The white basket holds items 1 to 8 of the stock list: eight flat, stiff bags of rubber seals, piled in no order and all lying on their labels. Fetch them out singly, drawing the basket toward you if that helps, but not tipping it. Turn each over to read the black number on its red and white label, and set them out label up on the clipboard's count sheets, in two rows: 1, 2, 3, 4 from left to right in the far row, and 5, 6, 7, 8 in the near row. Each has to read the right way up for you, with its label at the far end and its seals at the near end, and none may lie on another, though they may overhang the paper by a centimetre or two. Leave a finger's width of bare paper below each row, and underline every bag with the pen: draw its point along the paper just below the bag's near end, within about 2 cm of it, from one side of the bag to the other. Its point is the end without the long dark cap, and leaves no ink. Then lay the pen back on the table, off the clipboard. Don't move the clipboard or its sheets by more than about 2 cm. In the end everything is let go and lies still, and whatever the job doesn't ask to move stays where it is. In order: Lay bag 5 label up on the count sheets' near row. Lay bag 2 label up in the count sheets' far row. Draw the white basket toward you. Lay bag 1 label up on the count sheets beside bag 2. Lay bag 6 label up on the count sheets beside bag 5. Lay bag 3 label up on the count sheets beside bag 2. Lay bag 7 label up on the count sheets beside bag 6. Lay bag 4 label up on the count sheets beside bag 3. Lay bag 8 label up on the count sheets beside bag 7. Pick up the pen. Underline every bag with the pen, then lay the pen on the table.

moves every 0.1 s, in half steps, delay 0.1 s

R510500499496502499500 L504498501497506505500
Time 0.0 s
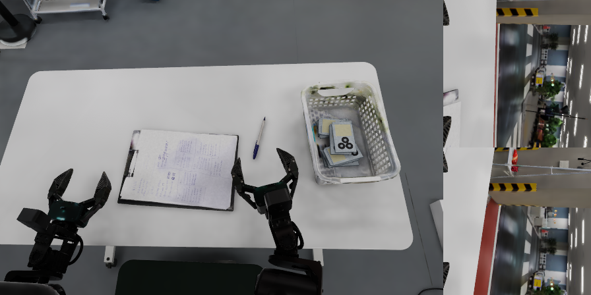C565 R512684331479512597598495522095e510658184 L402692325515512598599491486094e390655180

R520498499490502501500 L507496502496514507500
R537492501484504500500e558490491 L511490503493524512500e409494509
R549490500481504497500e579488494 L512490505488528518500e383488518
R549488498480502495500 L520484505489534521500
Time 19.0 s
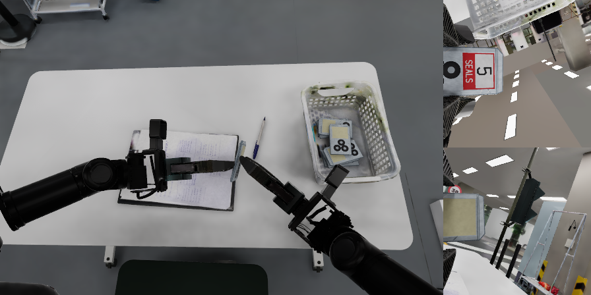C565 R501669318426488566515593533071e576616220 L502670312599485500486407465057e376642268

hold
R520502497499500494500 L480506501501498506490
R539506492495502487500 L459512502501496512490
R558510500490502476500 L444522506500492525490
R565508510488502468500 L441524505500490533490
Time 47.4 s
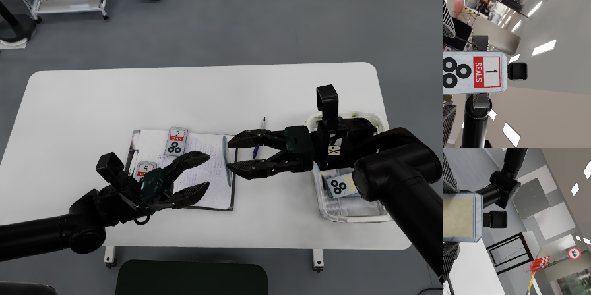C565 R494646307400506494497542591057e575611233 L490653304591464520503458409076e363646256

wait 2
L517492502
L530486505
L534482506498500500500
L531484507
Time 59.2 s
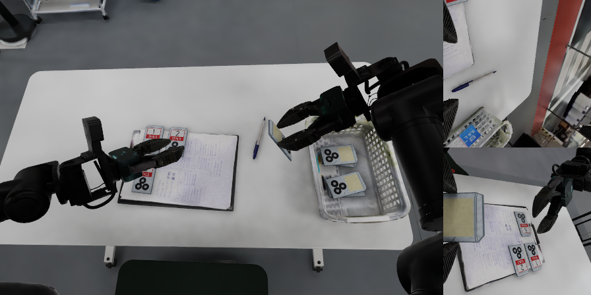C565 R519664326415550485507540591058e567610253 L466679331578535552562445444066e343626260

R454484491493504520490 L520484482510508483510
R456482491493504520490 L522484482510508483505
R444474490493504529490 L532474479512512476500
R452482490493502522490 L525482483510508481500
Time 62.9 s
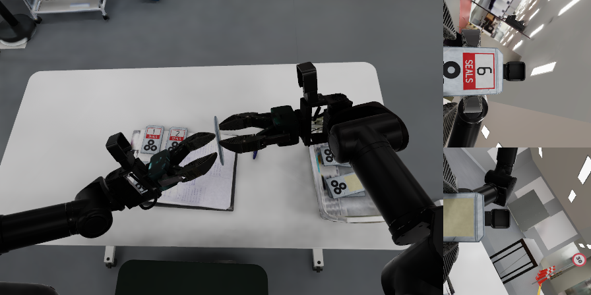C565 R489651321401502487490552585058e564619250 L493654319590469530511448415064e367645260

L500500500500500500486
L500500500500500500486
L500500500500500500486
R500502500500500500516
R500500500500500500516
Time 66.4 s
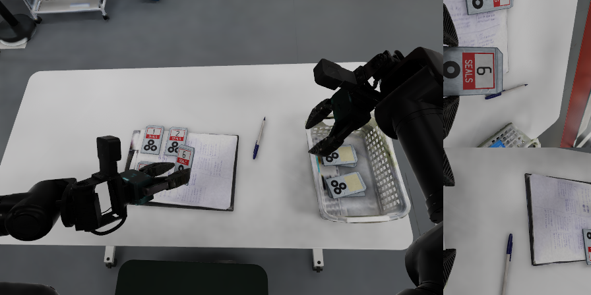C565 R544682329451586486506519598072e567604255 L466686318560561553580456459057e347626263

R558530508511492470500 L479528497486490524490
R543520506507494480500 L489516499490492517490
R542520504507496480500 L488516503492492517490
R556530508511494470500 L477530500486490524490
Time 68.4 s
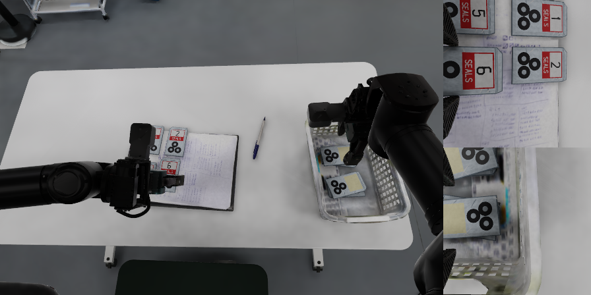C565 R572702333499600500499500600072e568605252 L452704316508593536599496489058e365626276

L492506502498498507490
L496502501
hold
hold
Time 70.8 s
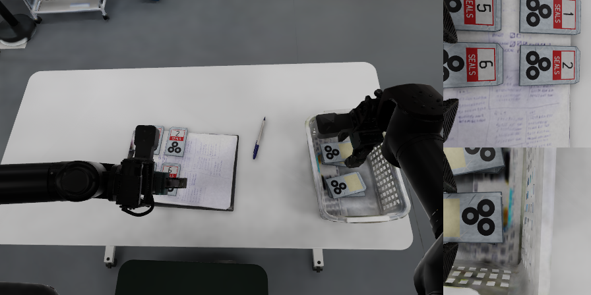C565 R573704332493600507490493599058e569606250 L453708315509595531599494489064e366623279

R489438497519494516490 L520478497486500479500
R480432495522492521490 L525476492482500471500
R495446495516496514490 L513482501489498480500
R494448493516496514490 L514482498489498480500
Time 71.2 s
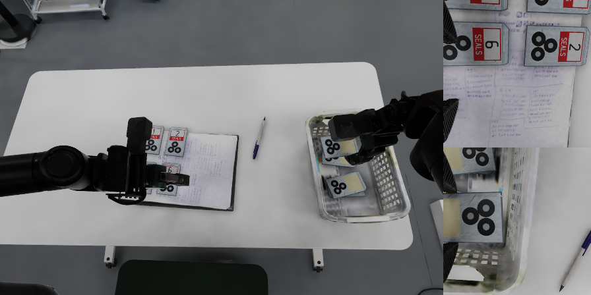C565 R571691331480596520487477597057e576600239 L458704314527594520596475491064e361620278

R478436495521492519490 L526478487483500473500
R494450493516496514490 L512484497489498482500
R485458489516496514490 L516484498487500481500
R465452486522492521490 L528478489480500472500
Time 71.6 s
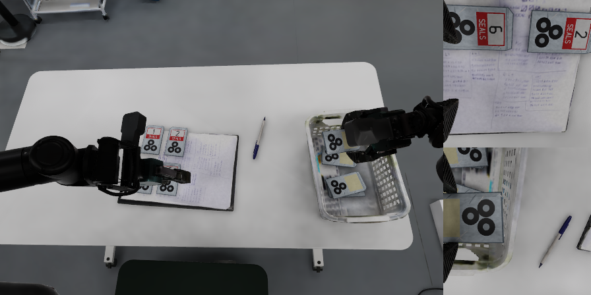C565 R565681331467589531486463592057e578597231 L463701310542590509591458493064e358619276

R454464475524492523490 L524476496482498470500
R443484471522494521490 L521478495482498471500
R451500469514494515490 L514484497487500481500
R451504471514494513490 L514484498489500480500
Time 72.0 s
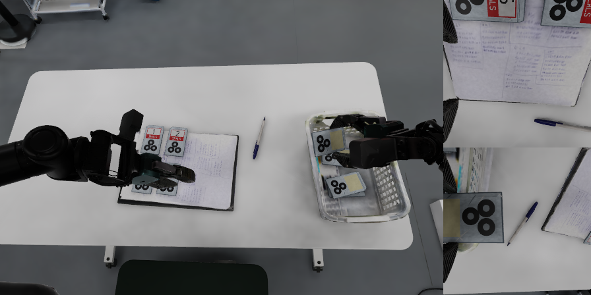C565 R556676328454578541488448585057e580594224 L468696309557582500582443499064e357620275

R441504472516494514490 L521482493486500477500
R440508468514492515490 L517486494484498479500
R440508468514492515490 L517484496486498479513
R438508466517492516490 L523480492486500477513
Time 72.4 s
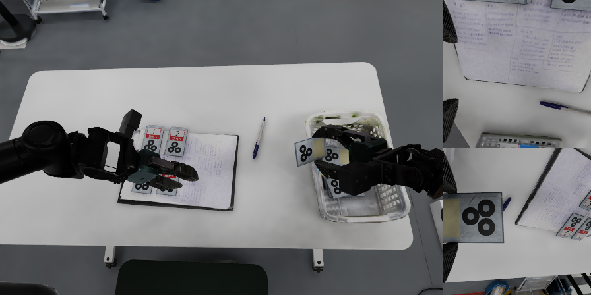C565 R545677323444567548491437577057e581594220 L472693307569572493572431506065e357621275

R440508466515492517490 L521482493486500479511
R442508467514494515490 L521482495486500479505
R436506469517494516490 L523482492484500477500
R438506468515492517490 L519484493486500479500
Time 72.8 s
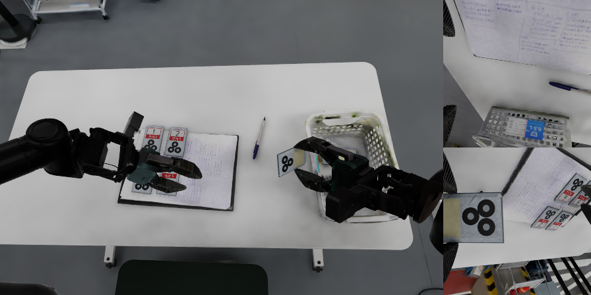C565 R532677318435554553495427568057e581594219 L477689305580558486560421513076e360624275

R438508468515492517490 L519484493486500479500
R430506470517492516490 L523480494484500477500
R434508469512492515490 L521482495486500479500
R435508471515492517490 L519484495486500479500
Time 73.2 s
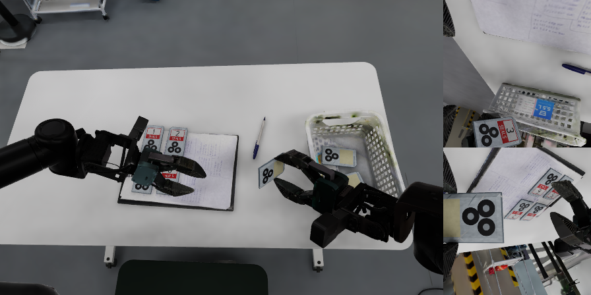C565 R518678312426538555502418558057e580597221 L482685303589541479545413522076e365627275

R433506472517492518490 L521482493486500477500
R434508469514492515490 L521484495486500479500
R444506475512494514490 L517488496487500483500
R451504479511496512490 L514490497490500484500
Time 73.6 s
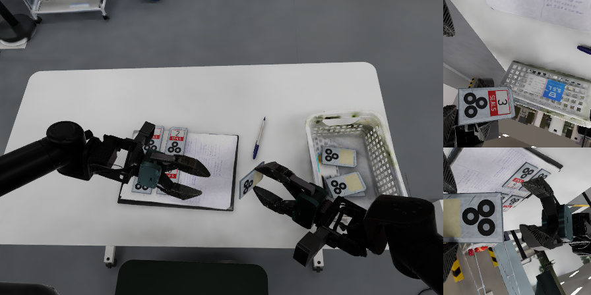C565 R507679307420522556509413548057e579601224 L486681302594525476532410531076e371631275

R458506482509496510490 L512492497493500487500
R467504484506496509490 L510492498493498489500
R474504488506496507490 L508492498494500491500
R482502492505498505490 L505494497494500493500
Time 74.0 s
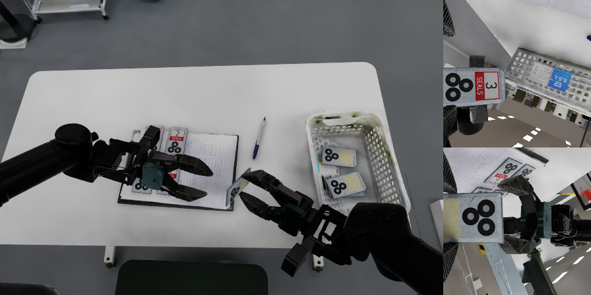C565 R500679304417515555513411543057e578604226 L488680301595517475525410535076e375633275

R486502495 L506496500
R493502498 L508494498496500493500
R495500497 L512488497493500487500
L511490495493500487500
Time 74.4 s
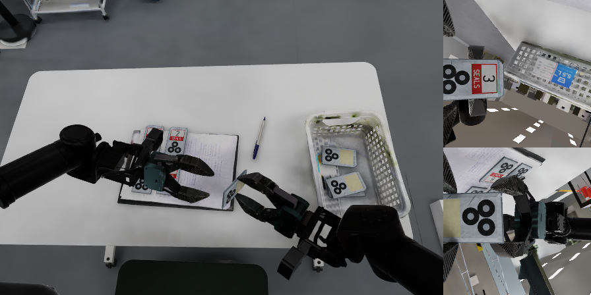C565 R498680303417512555514410542057e578606227 L489678300596511475520410538076e379634276

L510492498493500489500
L506494500496500493500
hold
hold
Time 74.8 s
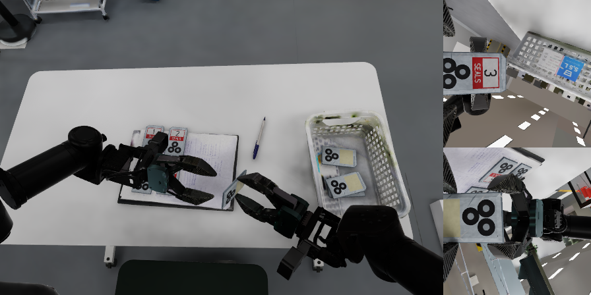C565 R498680303417512554514410542057e578606227 L491677300597504474515410541076e384635276

hold
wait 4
L515498494
L532500490
L538498488500502498500
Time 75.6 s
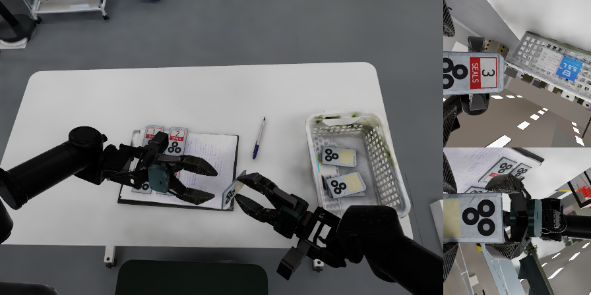C565 R498680303417512554514410542057e578606227 L493677300597504475515410541076e384635276

L536498489
L521502495
L512502497
L505502497500502500466
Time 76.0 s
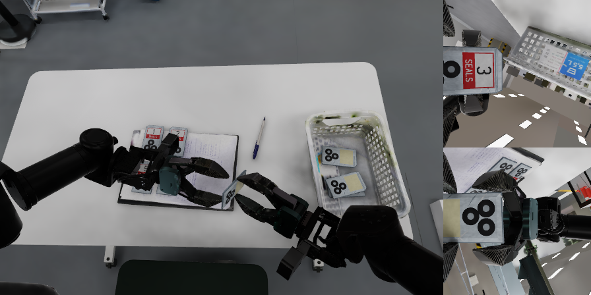C565 R498680303417512554514410542057e578606227 L498677298597503474514410541076e388636276

L503500497500502500466e507494504
L500502500500500500471
L499502502500500500486
L499502502500500500486
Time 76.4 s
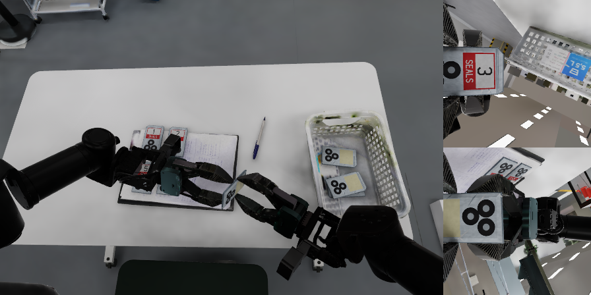C565 R498680303417512554514410542057e578606227 L499677297596502473514410541057e389636276

L499502504500498502486
R500498500500500502516
R500500500500498500516
R500500500500498500513
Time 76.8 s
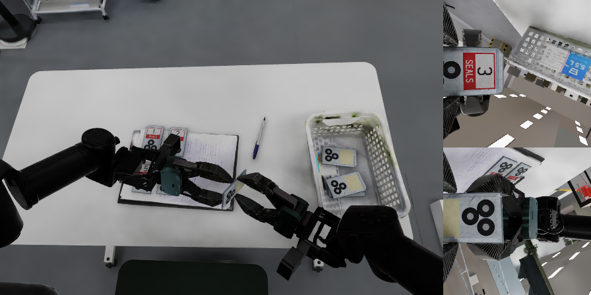C565 R498680303417512554515410542062e578606227 L499677298596503473514410541057e389636276

R500502502500500500506
hold
hold
hold
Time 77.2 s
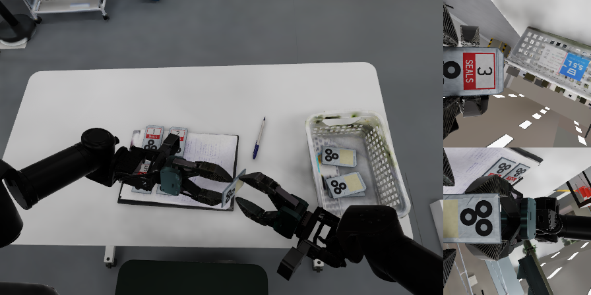C565 R498680303417512554514410542072e578606227 L499677298596503474514410541057e389636276

hold
R519498495497502495500 L486504510503500505490
R541496490491502490500 L470508520507500513490
R563490496485504481500 L467512533514500521490
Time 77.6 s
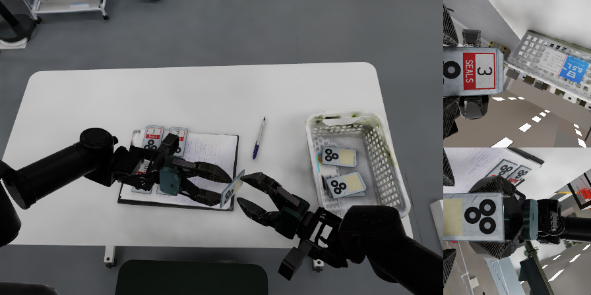C565 R501680302417517554512411545072e579603224 L496679299596508474518410539057e386634276

R571488504479508476500 L474514536519500526490
R573482510479508474500 L480514536522500529490
R568484509478506472500 L482514534520500530490
R568482514479506474500 L486512533520500528490
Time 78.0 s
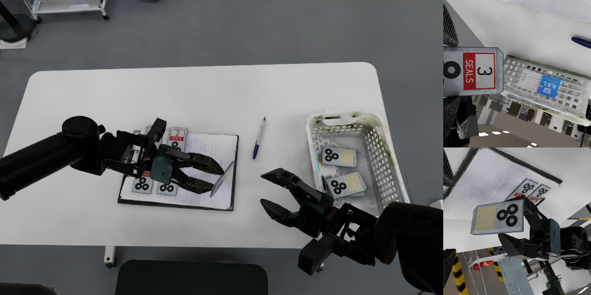C565 R515679303425541552498419559072e581594216 L491683307592532477538412527057e378629279

R568484514479508474500 L486514533522500528490
R568486514478508472500 L484514535522500529490
R565484512478506472500 L482516536520500530490
R566484514479506474500 L484516535520500530490
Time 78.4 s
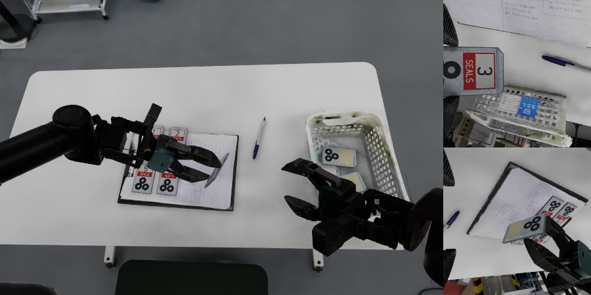C565 R527678304436560547488431571072e581588211 L488687313584551483554417517057e374624281

R566488514479508474500 L484516535520500530490
R566500514478508472500 L484516533520500530490
R563510513478506472500 L484516535522500529490
R563522513479506474500 L486516535522502529490
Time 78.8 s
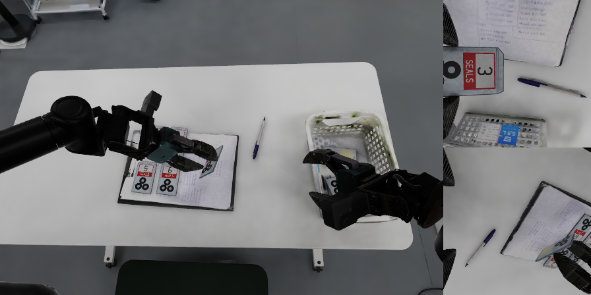C565 R541678306452579538479447582072e581586209 L484692321570571493571430507057e374619283

R562530515479506474500 L488514532520502530490
R563534513477506475500 L488514534520500530490
R561532513477506475500 L488516534520500530490
R536518511488504485500 L496508517513502517490
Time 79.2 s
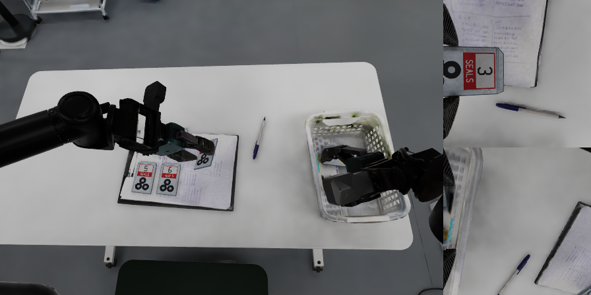C565 R554685308469592525475467591072e581589215 L480696328553585504585448499057e377616285

R534518512488502485500 L497508519513502517490
R556528508479504476500 L485516531517500527490
R536518511488504485500 L497508519512500515490
R534520512488504486500 L493508522513500517490
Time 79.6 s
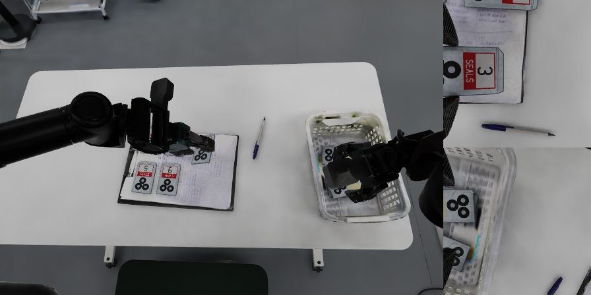C565 R563690310483597515474481595072e580593222 L478699333539591513592462494057e382614287

R554530509480506478500 L485516531517500525490
R535522509486504485500 L497508521513502517490
R519526510494502491500 L496506517510500514490
R526534504493502489500 L491508521510498514490
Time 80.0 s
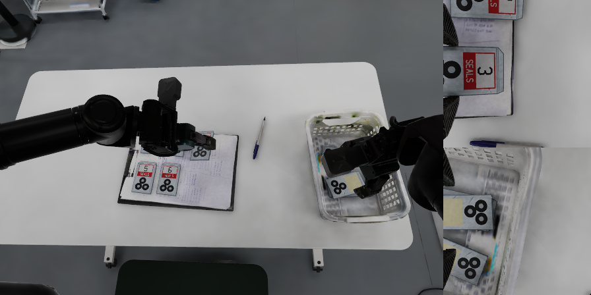C565 R571694311493600506475492597072e579597228 L475702337527594520596474491057e386613288

R521540501491502490500 L496506517509500512490
R516534498492502494500 L494506516509500512490
R514526498493502496500 L495504514507500511490
R510516498495500497500 L500502508503500505490
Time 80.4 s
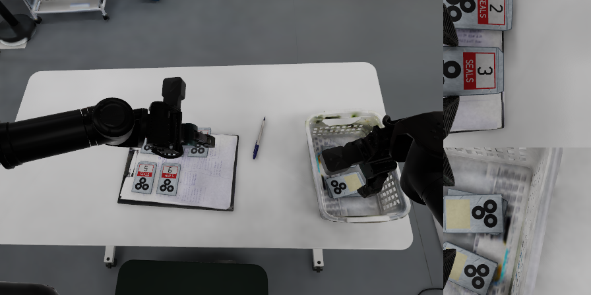C565 R575700312499600502477498597072e578600232 L474703340519595526598483491057e390612288

R501508498 L499502513506500507490
R501504496 L495504514507500511490
R501502496 L497504513507500511490
R501502496 L496504516509500510490
